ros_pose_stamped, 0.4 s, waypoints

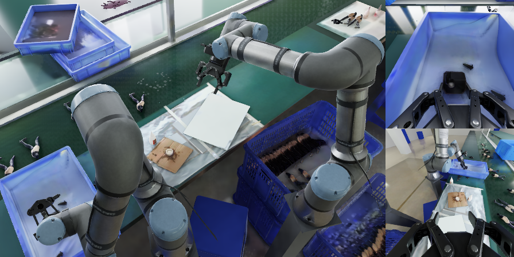R 495 24 267, -47 53 -71, 74 67 0, 80. L 175 689 22, 51 25 -82, 44 -90 1, 60. Camera -396 299 1096, 64 -16 -76, -24 -97 0
right_pose: {position: {x: 0.4953, y: 0.0235, z: 0.2670}, orientation: {x: -0.376, y: -0.844, z: -0.156, w: 0.350}}
right_gripper: {position: 0.0801}
left_pose: {position: {x: 0.1749, y: 0.6894, z: 0.0221}, orientation: {x: -0.928, y: -0.219, z: -0.293, w: 0.066}}
left_gripper: {position: 0.0600}

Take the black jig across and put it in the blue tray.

right_pose: {position: {x: 0.4948, y: 0.0241, z: 0.2666}, orientation: {x: -0.377, y: -0.843, z: -0.157, w: 0.350}}
right_gripper: {position: 0.0804}
left_pose: {position: {x: 0.1751, y: 0.6897, z: 0.0200}, orientation: {x: -0.928, y: -0.220, z: -0.293, w: 0.066}}
left_gripper: {position: 0.0818}
